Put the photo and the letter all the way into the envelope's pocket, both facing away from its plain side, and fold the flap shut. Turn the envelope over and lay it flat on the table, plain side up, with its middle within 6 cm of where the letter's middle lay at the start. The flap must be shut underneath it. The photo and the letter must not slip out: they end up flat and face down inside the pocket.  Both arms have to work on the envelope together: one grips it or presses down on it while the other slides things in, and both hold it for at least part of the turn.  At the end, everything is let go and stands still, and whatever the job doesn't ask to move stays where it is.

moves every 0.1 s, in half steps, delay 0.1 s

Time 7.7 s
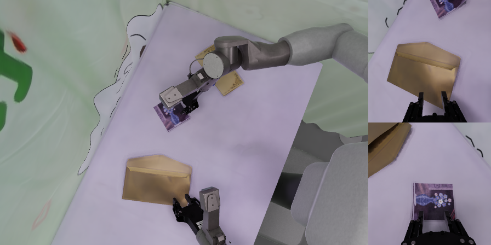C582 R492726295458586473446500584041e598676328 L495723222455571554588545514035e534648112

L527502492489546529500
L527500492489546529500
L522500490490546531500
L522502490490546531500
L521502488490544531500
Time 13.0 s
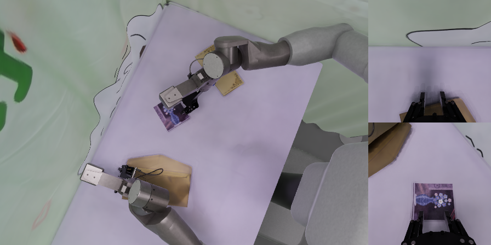C582 R492726295458586473446500584041e598676328 L444734238454587519537500593029e525686167

L526504503
L535504508
L527502510e498496486
L523500511e493492485
L517496503
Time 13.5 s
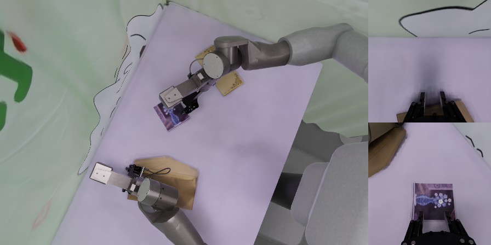C582 R492726295458586473446500584041e598676328 L449734239454587518537500593029e526686164

L519498507
L521502508
L516502506
L517502508e493492490
L517502508e491492489
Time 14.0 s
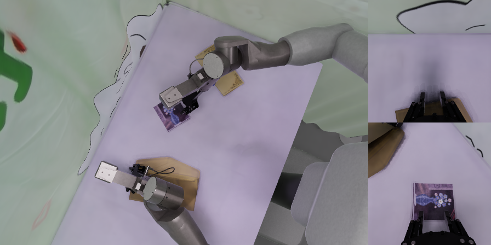C582 R492726295458586473446500584041e598676328 L453734241454587519537500593029e526685163

L513498505
L509496505
L506498504
L505502502
L505502502
